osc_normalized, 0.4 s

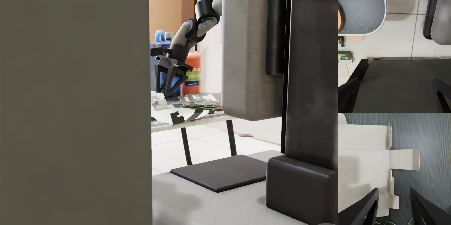R 511 -124 61, 8 38 -92, 99 8 12, 39. L 309 204 153, 3 4 -100, -100 -4 -3, 89. Camera -611 626 247, 81 -56 -18, -57 -82 0

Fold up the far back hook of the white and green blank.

[0.008, -0.033, -0.127, -0.017, 0.112, 0.009, 0.13, 0.000, 0.000, 0.000, 0.000, 0.000, 0.000, -0.97]
